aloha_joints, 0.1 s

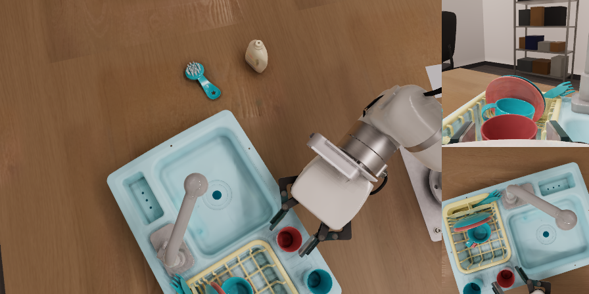R joints -10 -3 -13 14 112 68 -164, 391 47 143, 75 62 -24, 64 -77 1, 55. Camera 504 35 832, -4 -23 -97, -99 17 0
[-0.181, -0.058, -0.230, 0.251, 1.950, 1.181, -2.862, 0.61]

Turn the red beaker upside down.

[-0.209, 0.070, -0.258, 0.266, 1.948, 1.334, -2.946, 0.63]
